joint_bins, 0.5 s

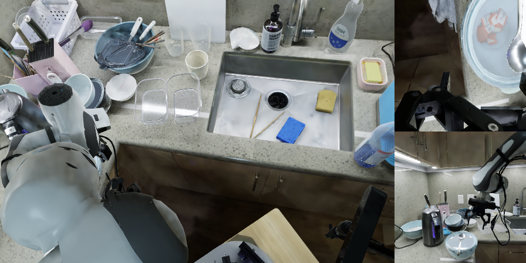R joints 16 6 -12 -129 19 140 42, 557 77 156, 8 20 -98, 76 62 19, 86. Camera 50 -117 964, 42 -15 -89, -53 -84 -11

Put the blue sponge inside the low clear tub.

113 120 115 121 122 122 112 254
